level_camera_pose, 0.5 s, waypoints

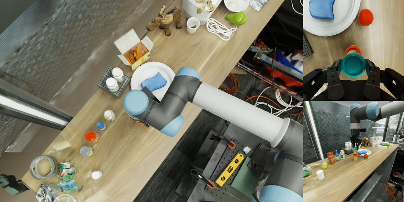R -49 1013 156, 0 100 0, 67 1 -74, 47. Camera 1146, 0 98 21, 100 0 0
R488753289500600500567501426047

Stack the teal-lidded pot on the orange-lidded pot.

R488756289500600500567500426007
